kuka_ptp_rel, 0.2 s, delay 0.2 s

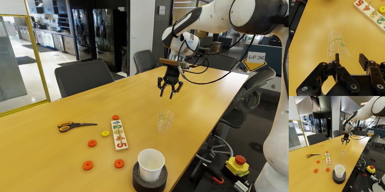R joints -22 20 -9 -101 24 96 35, 512 -180 157, -15 52 -84, 96 28 0, 50. Camera 112 459 516, 59 -68 -44, -74 -67 5

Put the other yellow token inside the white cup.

PTP_REL {A1 5.05, A2 -1.29, A3 1.82, A4 -3.61, A5 -1.56, A6 8.47, A7 9.63}
GRIP(58.3)
